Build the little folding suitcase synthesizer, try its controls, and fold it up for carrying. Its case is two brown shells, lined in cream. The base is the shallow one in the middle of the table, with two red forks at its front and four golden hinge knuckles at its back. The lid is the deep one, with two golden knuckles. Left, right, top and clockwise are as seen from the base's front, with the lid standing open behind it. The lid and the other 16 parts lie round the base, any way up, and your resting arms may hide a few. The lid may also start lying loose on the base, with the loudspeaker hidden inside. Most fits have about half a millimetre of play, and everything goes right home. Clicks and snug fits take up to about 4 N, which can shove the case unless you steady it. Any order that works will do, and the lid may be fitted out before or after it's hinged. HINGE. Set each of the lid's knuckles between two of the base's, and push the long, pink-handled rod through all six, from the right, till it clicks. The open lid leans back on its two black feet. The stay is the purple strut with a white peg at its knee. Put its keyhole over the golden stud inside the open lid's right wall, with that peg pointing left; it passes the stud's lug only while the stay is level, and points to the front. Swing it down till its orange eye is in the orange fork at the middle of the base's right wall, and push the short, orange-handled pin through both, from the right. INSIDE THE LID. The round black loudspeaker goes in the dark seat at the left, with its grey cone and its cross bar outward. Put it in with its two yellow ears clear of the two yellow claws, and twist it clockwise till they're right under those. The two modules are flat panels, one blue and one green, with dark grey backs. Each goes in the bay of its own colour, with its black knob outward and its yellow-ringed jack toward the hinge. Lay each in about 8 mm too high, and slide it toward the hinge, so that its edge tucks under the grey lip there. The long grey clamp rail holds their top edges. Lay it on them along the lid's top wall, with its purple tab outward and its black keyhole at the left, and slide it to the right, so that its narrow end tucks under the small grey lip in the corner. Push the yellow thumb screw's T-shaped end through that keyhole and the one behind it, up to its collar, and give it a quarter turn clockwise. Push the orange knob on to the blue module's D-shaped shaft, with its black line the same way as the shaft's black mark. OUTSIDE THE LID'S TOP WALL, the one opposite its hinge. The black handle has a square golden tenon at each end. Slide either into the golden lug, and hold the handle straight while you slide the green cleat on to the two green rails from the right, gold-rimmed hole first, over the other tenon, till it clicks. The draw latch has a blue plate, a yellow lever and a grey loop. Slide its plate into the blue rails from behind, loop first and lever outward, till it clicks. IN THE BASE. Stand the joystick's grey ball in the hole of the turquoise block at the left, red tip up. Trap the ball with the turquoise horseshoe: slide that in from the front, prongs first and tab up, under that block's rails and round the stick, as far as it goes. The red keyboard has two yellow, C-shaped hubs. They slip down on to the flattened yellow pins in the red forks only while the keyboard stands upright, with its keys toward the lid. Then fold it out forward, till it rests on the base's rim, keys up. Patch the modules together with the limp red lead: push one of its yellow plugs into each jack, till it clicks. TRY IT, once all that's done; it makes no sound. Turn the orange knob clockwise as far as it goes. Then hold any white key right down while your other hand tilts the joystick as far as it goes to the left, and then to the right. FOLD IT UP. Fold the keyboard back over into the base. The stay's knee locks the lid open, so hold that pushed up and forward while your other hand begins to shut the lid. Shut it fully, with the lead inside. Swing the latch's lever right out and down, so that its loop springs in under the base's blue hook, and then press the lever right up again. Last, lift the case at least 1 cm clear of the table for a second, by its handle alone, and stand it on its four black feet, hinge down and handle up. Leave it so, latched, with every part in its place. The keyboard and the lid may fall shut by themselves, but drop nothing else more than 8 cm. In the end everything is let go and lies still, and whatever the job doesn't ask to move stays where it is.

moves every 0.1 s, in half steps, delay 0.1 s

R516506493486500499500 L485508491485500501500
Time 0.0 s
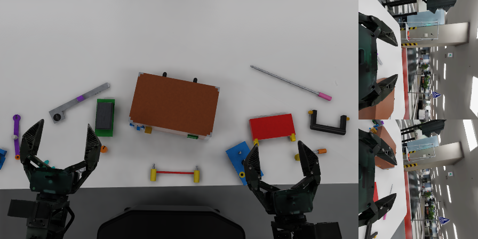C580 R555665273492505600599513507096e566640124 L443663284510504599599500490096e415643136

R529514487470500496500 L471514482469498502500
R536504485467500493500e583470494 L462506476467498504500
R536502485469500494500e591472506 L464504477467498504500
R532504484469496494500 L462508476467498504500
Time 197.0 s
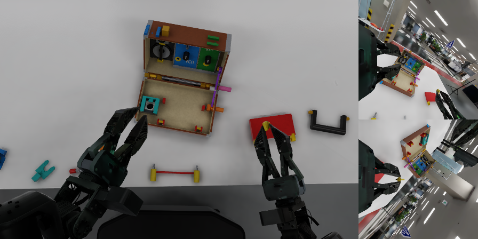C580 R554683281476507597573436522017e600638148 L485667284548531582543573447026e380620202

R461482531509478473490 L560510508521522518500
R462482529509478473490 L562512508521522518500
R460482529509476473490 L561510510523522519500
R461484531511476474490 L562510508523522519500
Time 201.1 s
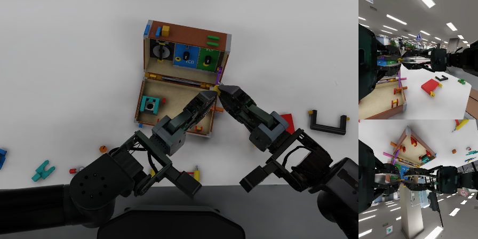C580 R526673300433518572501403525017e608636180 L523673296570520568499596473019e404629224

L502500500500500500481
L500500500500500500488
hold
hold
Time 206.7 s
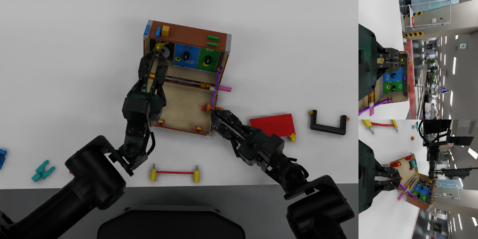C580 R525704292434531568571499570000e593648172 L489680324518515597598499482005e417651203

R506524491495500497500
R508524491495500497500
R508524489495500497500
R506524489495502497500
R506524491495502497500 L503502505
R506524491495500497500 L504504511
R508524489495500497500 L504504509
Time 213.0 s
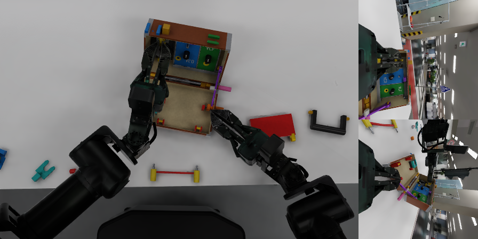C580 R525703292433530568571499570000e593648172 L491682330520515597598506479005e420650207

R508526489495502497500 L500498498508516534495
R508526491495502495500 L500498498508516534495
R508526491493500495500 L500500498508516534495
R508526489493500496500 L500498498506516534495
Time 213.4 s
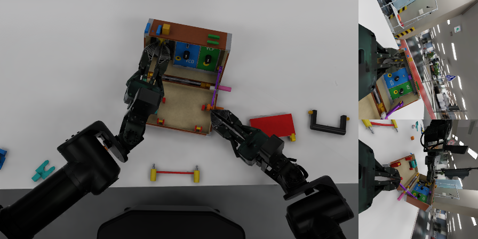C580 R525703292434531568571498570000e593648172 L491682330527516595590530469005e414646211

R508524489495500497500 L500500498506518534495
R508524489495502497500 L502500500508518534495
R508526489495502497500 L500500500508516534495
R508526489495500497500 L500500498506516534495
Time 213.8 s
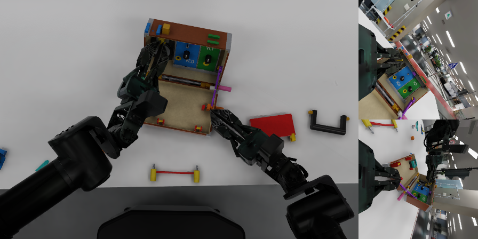C580 R525703292434531568571498570000e593648172 L491682331534520592575553461005e410641215

R508526489495500497500 L500500498506516534495
R508526489495500497500 L500500498508516534495
R508526489495500497500 L500500498508518534495
R508526489493500496500 L501498496506518534495
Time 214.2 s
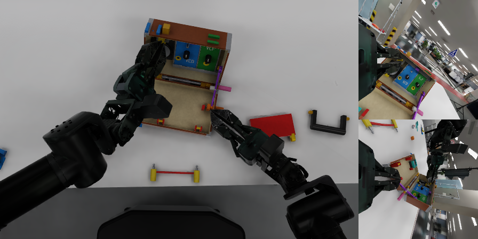C580 R525703292434531568571498570000e593648172 L491682331540525588552573456005e406635219

R508526489493502496500 L501498496506516534495e488482510
R508526489495502497500 L501498496506516532495e490482510
R508526489495500497500 L500500498506516532495
R508526489495500497500 L500500498508516534495
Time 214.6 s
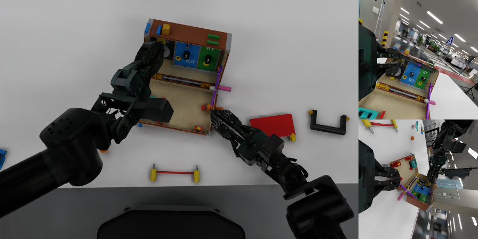C580 R525703292434531568571499570000e593648172 L491682331543531585531583454005e404631222

R508526489495500497500 L502500498508516534495
R508526489495500497500 L500500498506518534495
R508526489495500497500 L501500496506518534495
R508526489493502496500 L501500496506516534495
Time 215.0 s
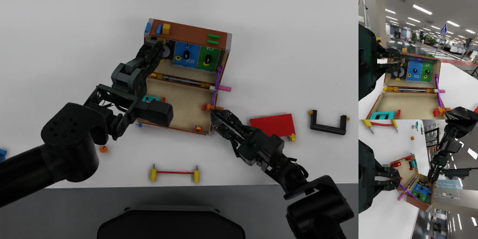C580 R525703292433530568571499570000e593648172 L491682331544538581501590457005e403625226

R508526491493502496500 L501500496506516532495
R508524489495500497500 L501498496504510519495
R508526489495500497500 L501500496501504506495
R508526489495500497500
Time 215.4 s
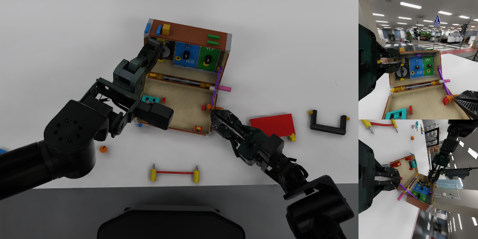C580 R525703292434531568571499570000e593648172 L491682330543543579485590460005e402621229

R508524489495500497500
R508524489495500497500 L500500500
R508526491495500497500
R508524491495500497500
R508524489495502497500
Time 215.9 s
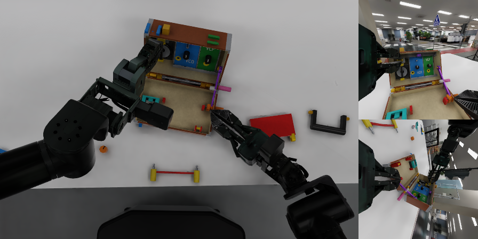C580 R525703292433531568571499570000e593648172 L491682330544543579485590460005e402621229

R508526489495502497500
R508526491495502497500
R508524491495500497500
R508524489495500497500
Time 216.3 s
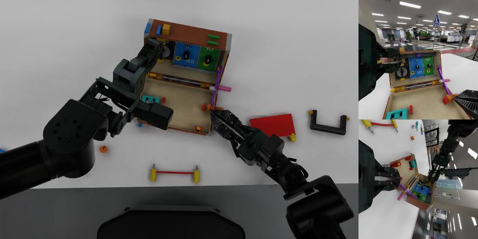C580 R525703292433530568571499570000e593648172 L491682330544543579484590460005e402621229

R508524489495500497500
R508524489495500497500
R508524489495500497500
R508524489495500497500
R508524489495500497500 L500500500500498500514
R508524489495500497500 L500500500500498500505
R508526489495500497500
R508526489495500497500
R508524491493502496500
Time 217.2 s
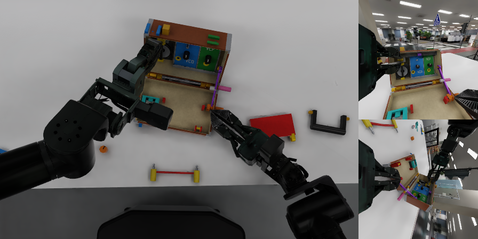C580 R525703292433530568571499570000e593648172 L491682330543543579484590459009e402621229

R508524491493502496500
R508524489495500497500 L489486475
R508524489495500497500 L475474452500500498500
R508524489495500495500 L476480457
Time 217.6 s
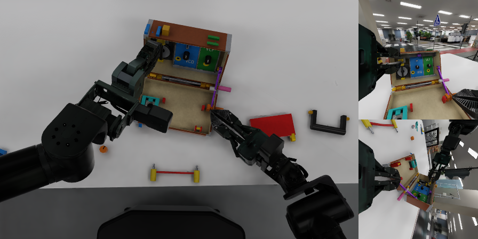C580 R525704292434531568571499570000e593648172 L490680327543543580485590460009e400621227

R508524489495500495500 L479496463491498484500
R508524489495500497500 L477504461483496470500
R508524491495500497500 L468510467482492468500
R508524491495500497500 L473512470482492468500
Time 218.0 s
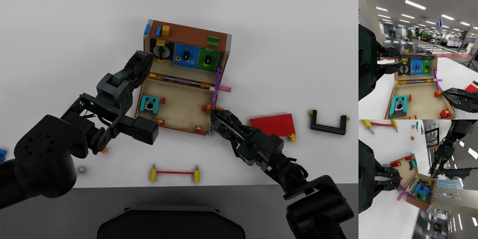C580 R525704292434531568571499570000e593648172 L485678320547541578499589454009e392619221

R508524489495502497500 L477512471482492468500
R508524489495502497500 L475512473482492468500
R508524489495500497500 L477512473482492466500
R508524491495500497500 L472514474482488468500
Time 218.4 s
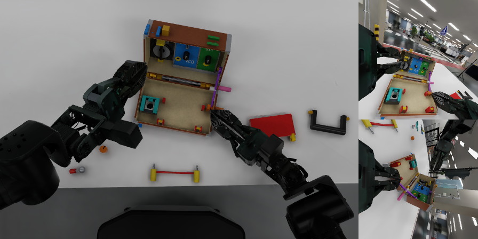C580 R525704292434531568571499570000e593648172 L481679315553538575523579443009e387620214

R508524491495500497500 L470516476483486470505
R508524489495500497500 L475514473484488468505
R508524489495500497500 L475516473484486468506
R508524489495500497500 L471518474483484470500e489512463
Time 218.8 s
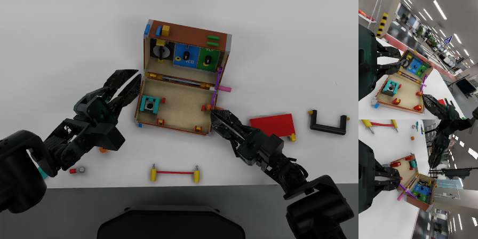C580 R525704292434531568571499570000e593648172 L477680310555534576546564438012e383621207

R508524489495500497500 L475516473483486470500e491514464
R508524491495500497500 L472516474484484468500
R508524491495500497500 L472516474484482468500
R508524489495502497500 L475518473483482470500
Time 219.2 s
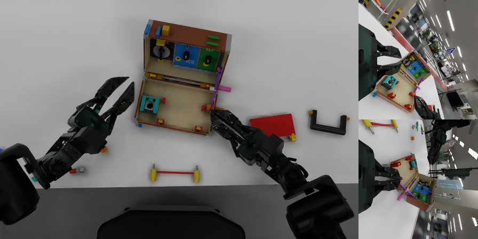C580 R524704292433531568571499570000e593648172 L471682305553529579568541439015e381623200

R508524489495502497500 L477516473483482472500
R508524489495500497500 L477516473483482472500
R508524489495500497500 L479514471483480472500
R508524491495500497500 L479514471483480472500
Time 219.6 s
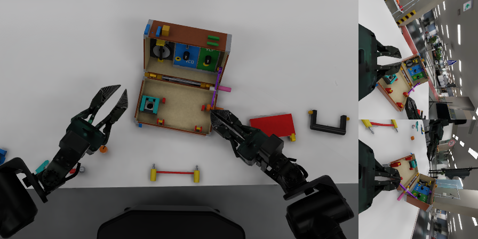C580 R525704292434531568571499570000e593648172 L467684301548528583581521446015e380624196

R508524491495500497500 L481512470483482472500
R508524489495500497500 L479512471483480472500
R508524489495502497500 L479512471483478472500
R508524489495502497500 L481512470483478474500
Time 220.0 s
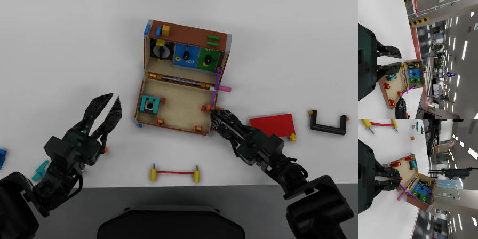C580 R525704292434531568571499570000e593648172 L462686295540528587591494460015e379625191

R508524489495500497500 L481512472482478476507
R508524491495500497500 L483510472483478474507
R508524491495500497500 L481508472481478474505
R508524489495500497500 L481510472480478476500
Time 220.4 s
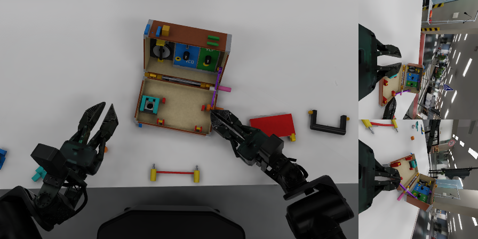C580 R525704292434531568571499570000e593648172 L459688291532533589594475476020e379626188

R508524489495500497500 L483508474482478476500
R508524491495500497500 L483510472480478476500
R508524491495500497500 L481510472480478478500
R508524489495500497500 L481506474480478478500
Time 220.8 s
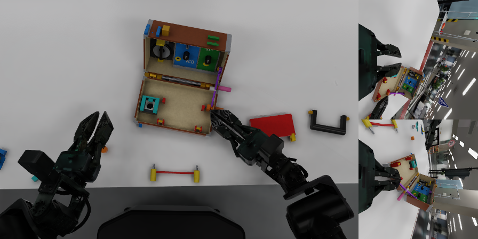C580 R525704292434531568571499570000e593648172 L454690286522542588589455499021e378626185

R508524489495502497500 L483508474480476478500
R508524489495502497500 L483506474480476478500e498502479
R508524489495500497500 L483508472478478477500
R508524491495500497500 L483506474478478477500
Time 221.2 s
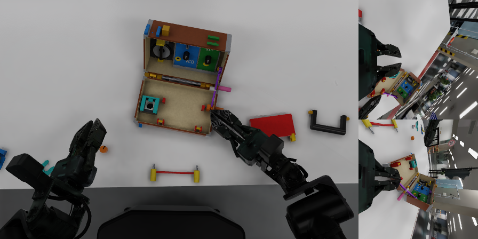C580 R525704292434531568571499570000e593648172 L450692280514552584579443522021e378625182

R508524491495500497500 L480506476478478479500
R508524489495500497500 L482506476478478479500
R508524489495500497500 L482504476478478479505
R508524491495500497500 L482504476478478479505
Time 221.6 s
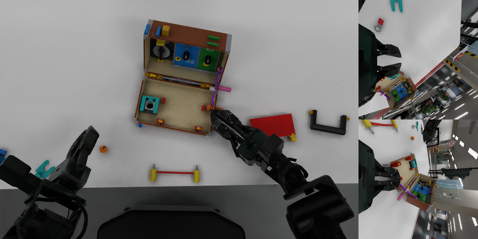C580 R525704292434531568571499570000e593648172 L447693276510563577566438542022e377624181

R508524491495500497500 L480504476477478481500
R508524489495502497500 L480506476477478481500
R508524489495502497500 L480504478478480479500
R508524489495500497500 L480504478476480479500
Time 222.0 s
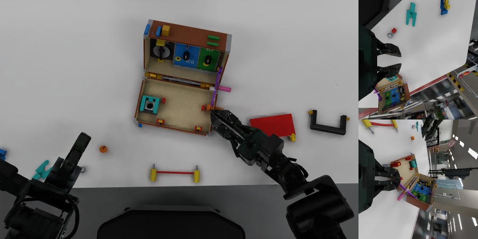C580 R525704292434531568571499570000e593648172 L443696270510576564546439565026e375620180

R508524491495500497500 L478502479475480481500
R508524491495500497500 L480500480477482481500
R508524489495500497500 L477500481477482481500
R508524489495500497500 L477502481475482481500
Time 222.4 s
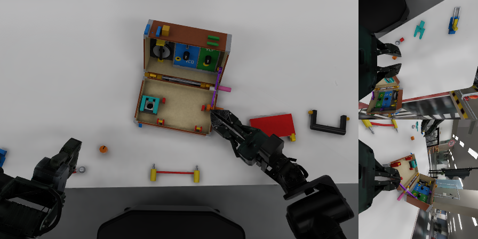C580 R525704292434531568571499570000e593648172 L440697265513585551529447580026e372614181

R508524491495500497500 L475502483475482481500
R508524491495500497500 L475500483477482481500e487464495
R508524489495502497500 L473502482477482483500e489466492
R508524489495502497500 L471506482475484481500
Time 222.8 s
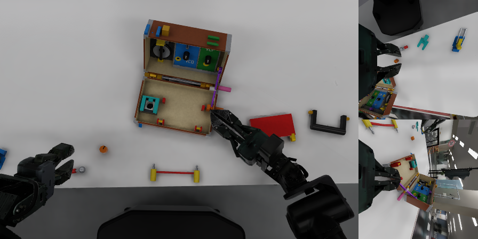C580 R525704292434531568571499570000e593648172 L436698260521591536511461591026e369607180

R508524489495500497500 L471506482473486480500
R508524491495500497500 L464508485475486483500e512548441
R508524491495500497500 L474512478476482479500e521566435
R508524489495500497500 L475510483479484482500
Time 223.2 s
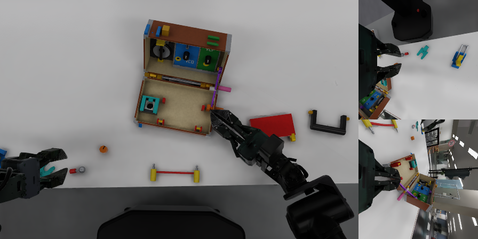C580 R525704292434531568571499570000e593648172 L432699255532592520498479598026e369608175

R508524489495500497500 L482506488484488487500
R508524491495500497500 L487504495491494494500e519538477
R508524491495500497500 L493504495491496492500e521540478
R508524489495502497500 L495502495490492490500
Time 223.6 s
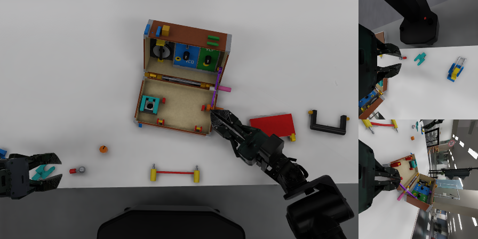C580 R525704292434531568571499570000e593648172 L429700252539591512491491599026e373616168

R508524489495502497500 L489504494490492490500
R508524489495500497500 L487504491490492490500e522536484
R508524491495500497500 L489506494491494492500e528544481
R508524491495500497500 L498502502497496495500
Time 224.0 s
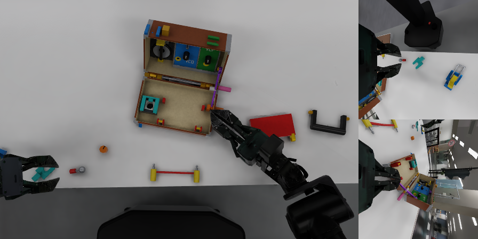C580 R525704292434531568571499570000e593648172 L428700249546589506485500599026e376622166

R508524489495500497500 L497498505
R508524489495500497500
R508524491495500497500
R508524491495500497500
R508524489495502497500
R508524489495502497500
R508524489495500497500
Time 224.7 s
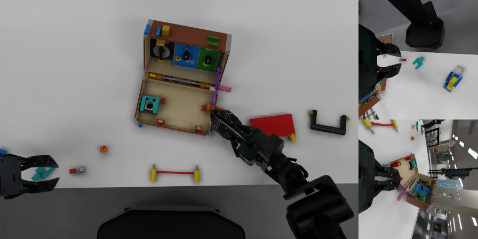C580 R525704292434531568571499570000e593648172 L427700250546589507485500599026e378624165

R508524491495500497500
R508524491495500497500
R508524489495500497500 L508518502
R508524489495500497500 L516530503
R508524491495500497500 L518530500e531544496
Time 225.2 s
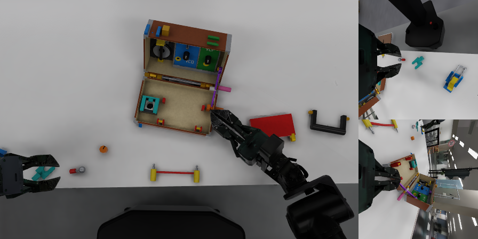C580 R525704292434531568571499570000e593648172 L429703250545589507485500599026e379626165

R508524491495500497500 L516524501e538552491
R508524489495502497500 L518518502
R508524489495502497500 L512514502
R508524489495500497500 L508512502
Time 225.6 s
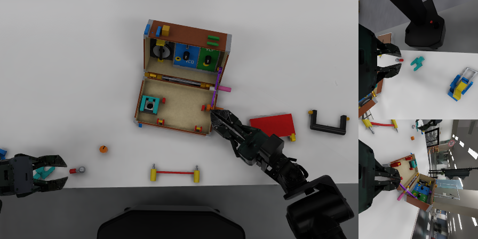C580 R525704292434531568571499570000e593648172 L431707250545589507485500599026e384632164

R508524491495500497500 L508512502e521524498
R508524491495500497500 L508512502e523526496
R508524489495500497500 L512512502
R508524489495500497500 L506508501
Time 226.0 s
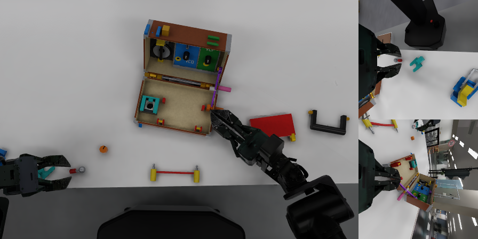C580 R525704292434531568571499570000e593648172 L432710251545589507485500599026e386635164

R508524491495500497500 L504504501498500500474
R508524491495500497500 L502500500500500500474
R508524489495502497500 L500500500500500500482
R508524489495502497500 L500500500500500500490
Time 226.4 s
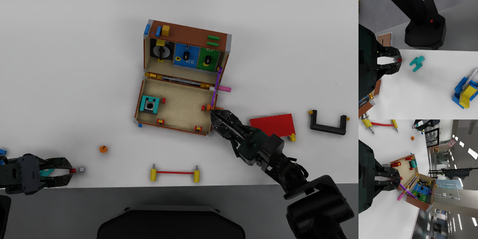C580 R525704292434531568571499570000e593648172 L433710251546589507485501599011e387636165

R508524489495500497500 L500500500500500500490
R508524491495500497500 L500500500500500500490
R508524491495500497500
R508524489495500497500
R508524489495500497500
R508524491495500497500
R508524491495500497500
R508524489495502497500
R508524489495502497500
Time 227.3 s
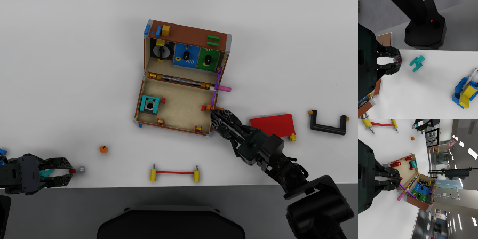C580 R525704292434531568571499570000e593648172 L433710251546589507485501599011e387636165

R508524489495500497500
R508524491495500497500
R508524491495500497500
R505494493496500497500 L500466500
R503464495498500500500 L500432500
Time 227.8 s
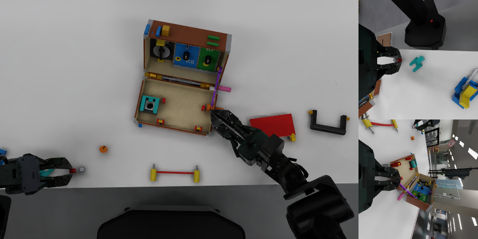C580 R525704291434531568571499570000e594648172 L433709251546589506484501599011e386636165

R511436488500496500500 L510426512509508506490
R516420481500492498500 L518438520518516514490
R498452491498480491500 L528462522521522518490
R473482503496470489500 L532482525522524521490
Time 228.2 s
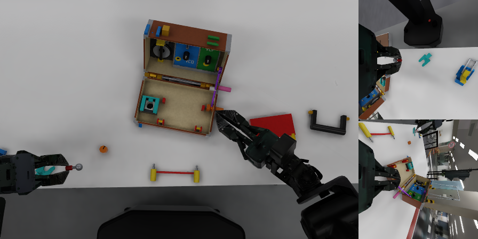C580 R526692288430535562566499575000e600643172 L435696254539592511494490599011e383632167

R466496516496468489500 L534492523520524520490e476476538
R470500519496468487500 L535492521520524520490e477474542
R472500519496468487500 L531494520520526520490
R470498519496468487500 L535494521520524520490
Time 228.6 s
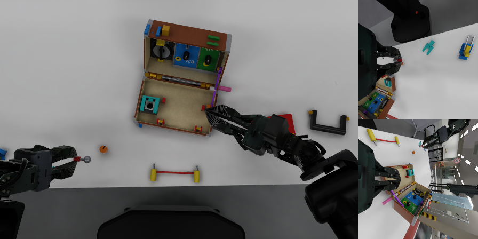C580 R518692290420543542545497589000e601641185 L441695259527594520512476596011e380629174

R467500520496468487500 L534494523522524521490
R466498520496468489500 L537492520521524518490
R466500520494468489500 L535494519520524520490
R467500520494470489500 L537494521520524520490
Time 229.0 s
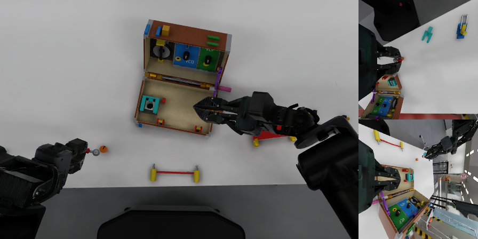C580 R511692292416551520522498598000e596639201 L446694265515593533532464587011e381631179

R467500520496470489500 L541494520519526518490e510508533
R468500518496468487500 L537496521519524518490e508506530
R481498515498482491500 L530496524520524520490
R494496511 L533498521520524520490
